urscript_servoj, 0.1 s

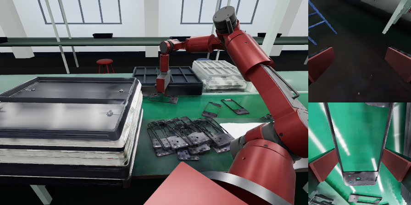R joints 31 52 -58 -50 133 81 -29, 549 -660 42, -1 0 -100, 41 -91 0, 77. L joints -80 -90 105 -102 16 45 -19, 575 406 -357, 75 -2 -66, -2 -100 1, 91. Torso joints 270. Base. Head -48 30. Camera 67 -39 457, 58 -64 -50, -74 -67 0
servoj([0.5488, 0.9082, -1.0130, -0.8721, 2.3157, 1.4211, -0.5047]) # right
rq_move(43) # right
servoj([-1.4021, -1.5673, 1.8292, -1.7743, 0.2867, 0.7864, -0.3375]) # left
rq_move(1) # left
set_torso([0.270])
set_base([0.000, 0.000, 0.0000])
set_head([-0.8375, 0.5228])

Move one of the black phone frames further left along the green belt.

servoj([0.5179, 0.9455, -1.0142, -0.8351, 2.3378, 1.4173, -0.6354]) # right
rq_move(74) # right
rq_move(2) # left
set_base([0.000, 0.000, 0.0004])
